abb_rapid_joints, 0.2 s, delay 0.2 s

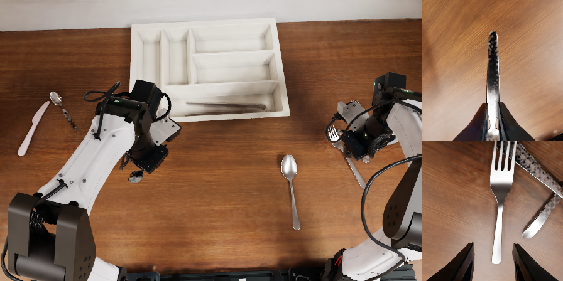R joints -16 102 70 -57 0 -41, 306 -337 71, -1 0 -100, 41 -91 -1, 36. L joints -17 94 71 -65 -1 25, 281 171 107, -2 0 -100, -65 -76 1, 11. Camera 18 28 898, 37 -1 -93, -3 -100 0
T_ROB_R: MoveAbsJ [-16.4,102.3,70.1,-57.5,0.1,-41.0], vmax, fine, tool0;
T_ROB_R: g_MoveTo 35.9;
T_ROB_L: MoveAbsJ [-16.6,94.3,70.8,-65.5,-0.7,24.6], vmax, fine, tool0;
T_ROB_L: g_MoveTo 10.6;

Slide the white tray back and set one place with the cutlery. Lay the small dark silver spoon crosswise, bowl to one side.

T_ROB_R: g_MoveTo 37.0;
T_ROB_L: MoveAbsJ [-27.2,103.3,82.5,-66.7,-1.5,37.1], vmax, fine, tool0;
T_ROB_L: g_MoveTo 0.0;
